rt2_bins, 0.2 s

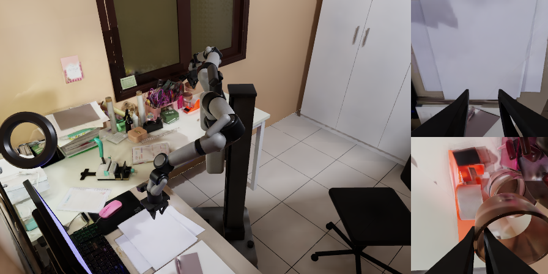R 140 -701 172, 0 0 -100, 57 -82 0, 11. L 294 447 140, 0 0 -100, -77 -64 0, 35. Base. Camera 127 1309 1111, -3 -82 -56, -100 4 0

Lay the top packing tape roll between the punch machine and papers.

0 129 129 135 127 125 128 241 128 128 128 128 128 128 153 128 128 128
